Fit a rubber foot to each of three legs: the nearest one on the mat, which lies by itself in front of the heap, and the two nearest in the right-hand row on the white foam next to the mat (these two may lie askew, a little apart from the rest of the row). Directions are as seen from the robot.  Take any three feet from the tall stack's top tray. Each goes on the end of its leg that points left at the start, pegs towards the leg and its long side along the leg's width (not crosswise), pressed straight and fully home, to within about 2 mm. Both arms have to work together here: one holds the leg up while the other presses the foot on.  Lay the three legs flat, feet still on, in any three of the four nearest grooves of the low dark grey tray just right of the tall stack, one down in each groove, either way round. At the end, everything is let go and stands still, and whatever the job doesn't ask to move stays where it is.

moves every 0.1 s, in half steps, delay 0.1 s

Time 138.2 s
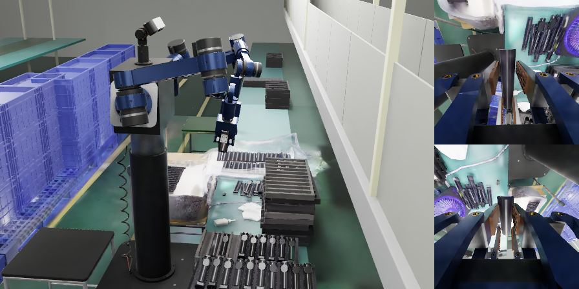C520 R504671704492586551402484511020 L506672723484599501598516489028

L504488500
L506476501
L508462499
L510450499
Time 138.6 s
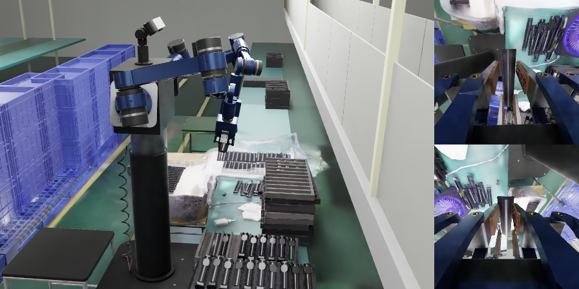C520 R504671704492586551402484511020 L506668723484599502598516489028

L508470499
L504492498
hold
hold
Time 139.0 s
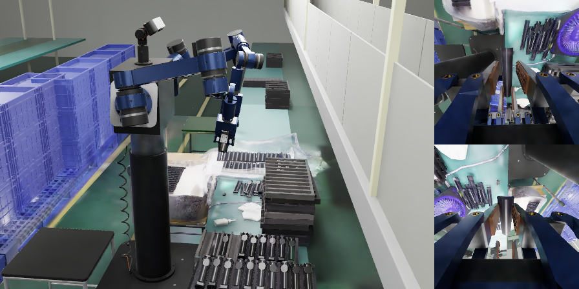C520 R504671704492586551402484511020 L507663723484599501598516489028

hold
R501504486500496496490
R499514450497488486490
R495524414493478475490
R489526395492472467490
R483520397492470467490
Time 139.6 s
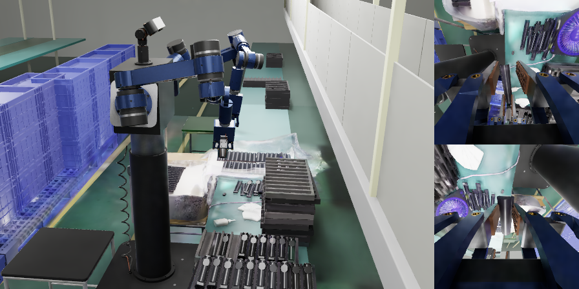C520 R503675692498588548400499498020 L507663723484599501598516489028

R485512415493476473490
R489506449496486482490
R494502481499494494490
R500500496
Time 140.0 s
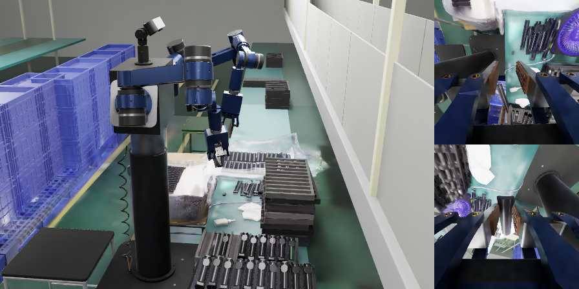C520 R499677677506589544403516482020 L507663723484599501598516489028

hold
hold
hold
L498504500498502502500
L494512497494504505500
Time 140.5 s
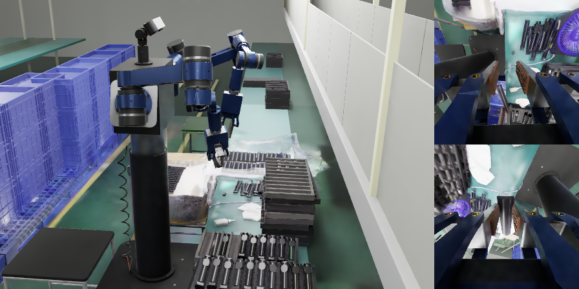C520 R499677676506589544403516481020 L507663723484599501598516488028

L489520491491506509500
L485530488487508513500
L480538484484510518500
L476544482480510520500
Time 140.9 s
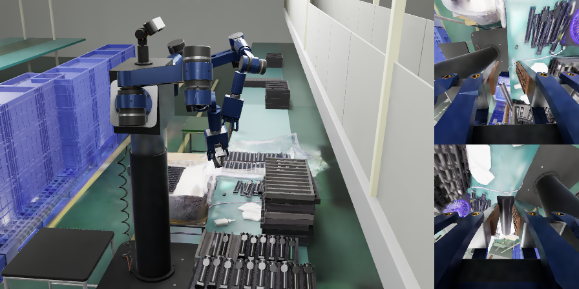C520 R499677676506589544403516481020 L505668720476597494596522481028

L478548478474510519500
L478550478472510519500
L480554480470506517500
L484556484467504516500
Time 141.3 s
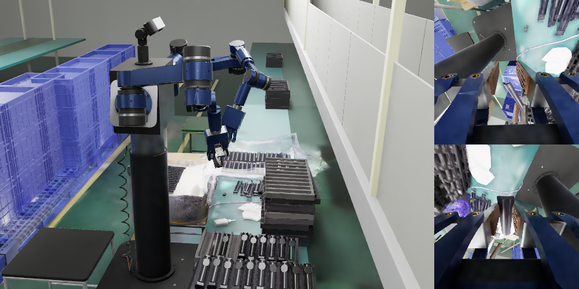C520 R499677676506589544403516481020 L500678715462590477590530467028

L490556485467502512500
L495560492469500507500
L502562496470496503500
L507566505474494501500
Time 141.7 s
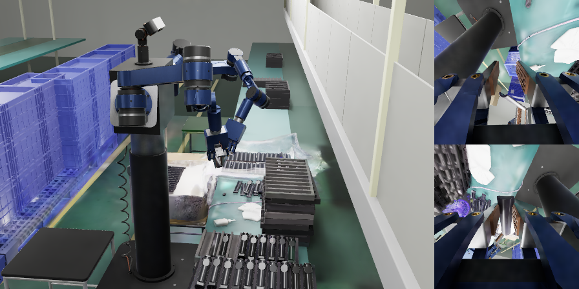C520 R499677676506589544403516481020 L499690711456578456587525458028

L511566513475492497500
L512568521479490494500
L511570529485490492500
L512568535489490489500
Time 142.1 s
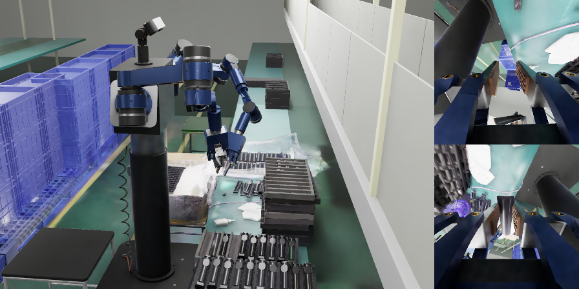C520 R499677676506589544403516481020 L502704713462570440590513459028

L510564539493490491500
L508560541497492490500
L504552540497494490500
L502542536499494494500
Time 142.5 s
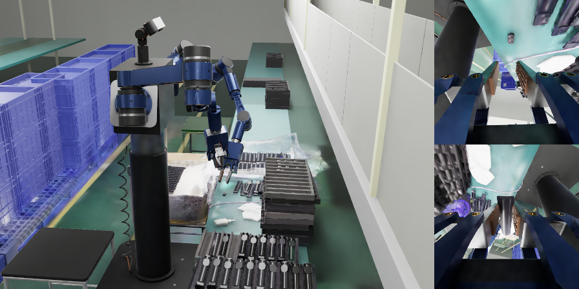C520 R499677676506589544403516481020 L505717721472570434593503464028

L501530528502496496500
L499518514
L499506506
hold
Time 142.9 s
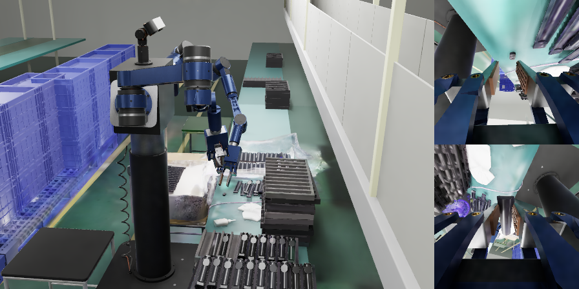C520 R499677676506589544403516481020 L505723726476570433594500466028

hold
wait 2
L501512486
L504530459500498500500
L501532454
